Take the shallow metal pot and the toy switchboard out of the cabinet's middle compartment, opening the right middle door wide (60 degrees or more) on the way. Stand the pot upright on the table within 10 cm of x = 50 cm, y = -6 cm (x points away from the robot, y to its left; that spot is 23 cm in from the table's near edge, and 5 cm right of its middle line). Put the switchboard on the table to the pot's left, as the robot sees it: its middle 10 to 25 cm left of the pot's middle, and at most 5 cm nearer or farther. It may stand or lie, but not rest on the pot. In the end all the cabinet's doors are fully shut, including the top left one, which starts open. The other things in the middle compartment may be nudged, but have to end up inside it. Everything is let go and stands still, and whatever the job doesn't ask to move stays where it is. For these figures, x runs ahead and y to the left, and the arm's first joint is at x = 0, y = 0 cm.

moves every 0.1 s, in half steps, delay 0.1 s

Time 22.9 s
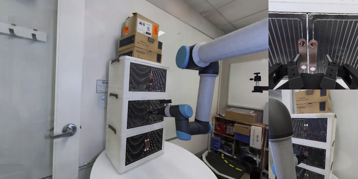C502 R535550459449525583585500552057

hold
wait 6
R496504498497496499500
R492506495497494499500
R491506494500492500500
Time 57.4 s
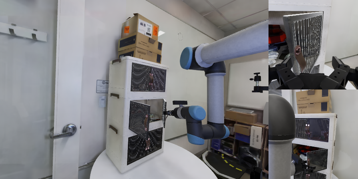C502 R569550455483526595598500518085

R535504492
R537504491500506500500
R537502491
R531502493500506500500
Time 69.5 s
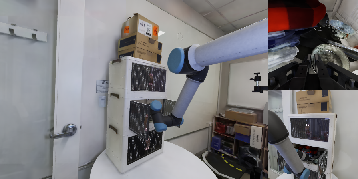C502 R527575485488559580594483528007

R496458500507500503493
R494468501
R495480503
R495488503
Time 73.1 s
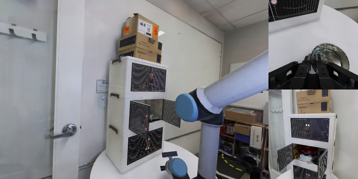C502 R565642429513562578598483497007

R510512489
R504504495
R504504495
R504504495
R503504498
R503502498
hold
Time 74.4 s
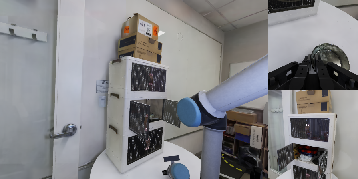C502 R567645427514562577598482496007

R500512500
R500512500
R500510500
R501510497
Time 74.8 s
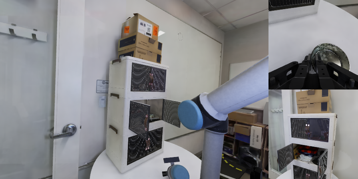C502 R567647427514562577598482496007

R501508497
R500508500
R500508500
R500508500
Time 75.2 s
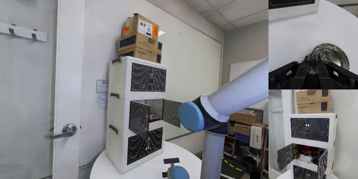C502 R567648427514562577598482496007

R501508497
R500506500
R500506500
R500506500
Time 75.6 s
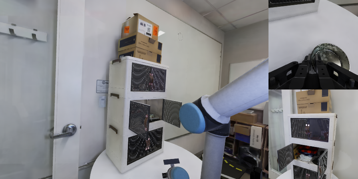C502 R567649427514562577598482496007

R499508498
R499508498
R500508500
R500506500
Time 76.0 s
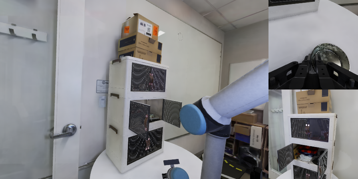C502 R567650427514562577598482496007

R499506498
R501504497
R500504496
R500504496
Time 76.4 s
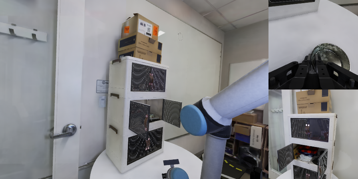C502 R567650427514561578598482496007

R500504496
R500504496
R500504496
R501504497
R500504496
R500504496
R500504496
R501504497
R500504496
R500504496498500501523
R500504496498500501523
R501504497498500501523
R500502500500500500511
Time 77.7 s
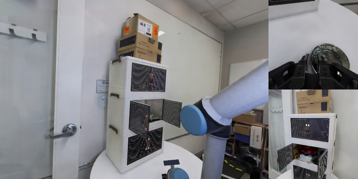C502 R567651427514562577598483496024

hold
hold
hold
hold
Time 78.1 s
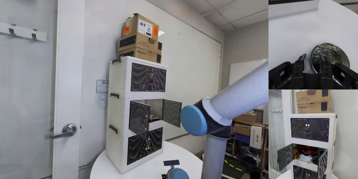C502 R567651426514562577598483496030

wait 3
R499488498500500500520
R499476494500500500520
R499466491500500500518
R498464492502500499506
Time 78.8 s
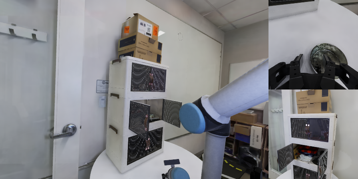C502 R568649425514562577598483496047

R496464493
R494464494
R497464495
R497464495
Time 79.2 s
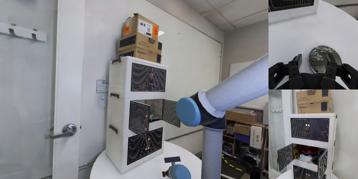C502 R567643423515562577598482496050

R496476498
R497486502
R496494505
R498496504
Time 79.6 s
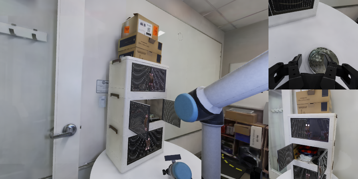C502 R567640423515562577598482496050

R498496504
R498496504
R499496503
hold
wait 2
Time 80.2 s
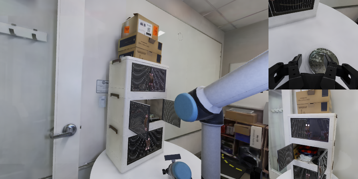C502 R567640423515562577598482496050

hold
R500492507
R504470526498500504500
R511436549497502507500
R525400571496504509500
R535370584497506511500
R548346586497506511500
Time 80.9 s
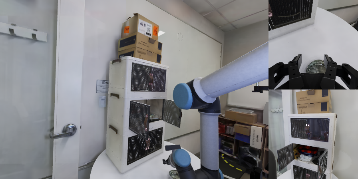C502 R570627432513564576599486495050

R557328578498506513500
R568320564498504513500
R570320546498504513500
R570332530497504511500
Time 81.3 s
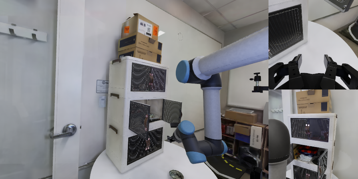C502 R580596445510566575599494492050

R561354514499506510500
R548388506500504507500
R531430500
R516468499
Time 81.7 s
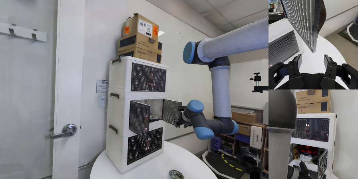C502 R590572448509567574599499489050

R506492499
hold
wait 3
R495500510
R488500522
